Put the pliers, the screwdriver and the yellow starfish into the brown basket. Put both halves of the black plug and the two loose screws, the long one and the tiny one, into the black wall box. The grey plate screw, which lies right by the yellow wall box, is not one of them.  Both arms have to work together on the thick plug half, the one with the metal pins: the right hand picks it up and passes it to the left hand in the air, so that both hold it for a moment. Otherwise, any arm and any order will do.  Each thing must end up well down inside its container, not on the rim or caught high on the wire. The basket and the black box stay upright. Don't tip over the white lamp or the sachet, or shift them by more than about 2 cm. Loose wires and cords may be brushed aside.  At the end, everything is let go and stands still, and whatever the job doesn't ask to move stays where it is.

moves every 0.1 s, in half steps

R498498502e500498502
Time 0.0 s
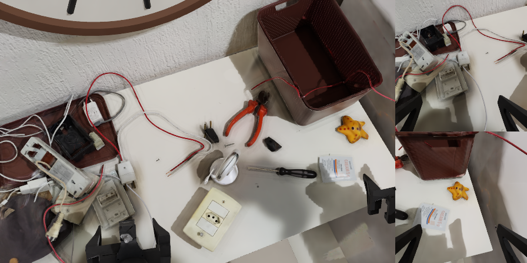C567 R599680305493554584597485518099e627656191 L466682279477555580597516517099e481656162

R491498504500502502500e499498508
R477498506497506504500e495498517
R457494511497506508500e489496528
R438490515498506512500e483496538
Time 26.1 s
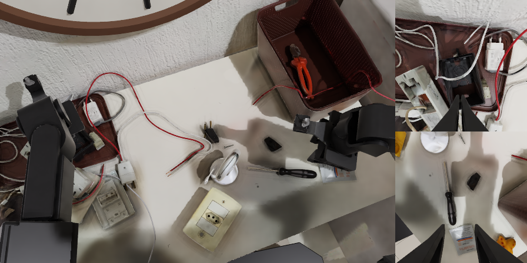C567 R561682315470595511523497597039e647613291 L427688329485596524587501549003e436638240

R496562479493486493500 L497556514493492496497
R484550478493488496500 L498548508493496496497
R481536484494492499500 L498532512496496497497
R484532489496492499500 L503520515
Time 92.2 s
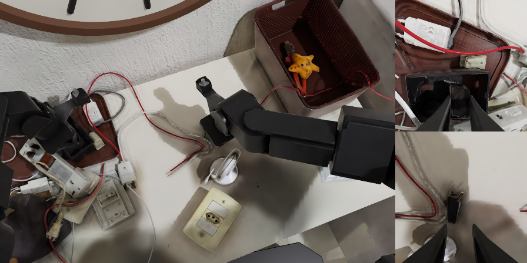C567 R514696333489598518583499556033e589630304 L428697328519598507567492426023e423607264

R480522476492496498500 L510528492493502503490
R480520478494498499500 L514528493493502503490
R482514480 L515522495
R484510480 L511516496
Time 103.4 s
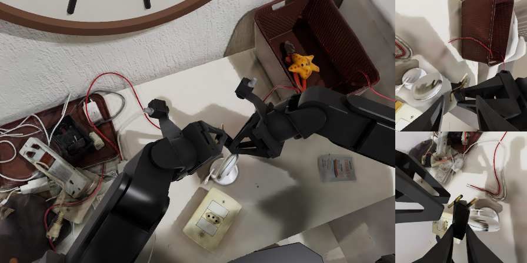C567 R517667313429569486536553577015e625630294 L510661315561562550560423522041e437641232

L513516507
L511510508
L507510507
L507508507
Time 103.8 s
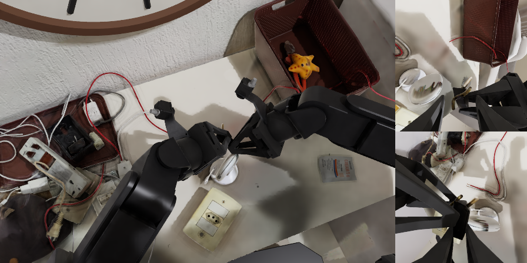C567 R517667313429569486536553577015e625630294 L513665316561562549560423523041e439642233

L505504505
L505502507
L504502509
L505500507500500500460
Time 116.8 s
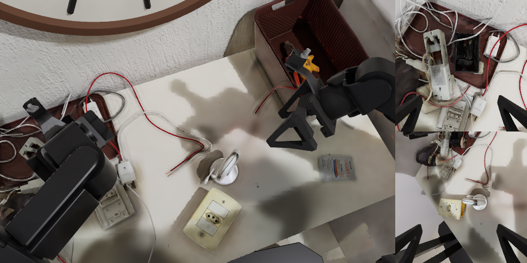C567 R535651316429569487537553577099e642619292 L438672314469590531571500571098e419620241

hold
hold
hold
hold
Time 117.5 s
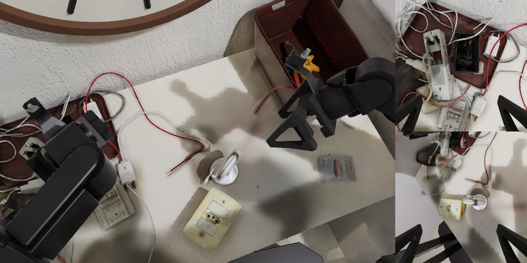C567 R535651316429569487537553577099e642619292 L438672314469590531571500571098e419620241

done
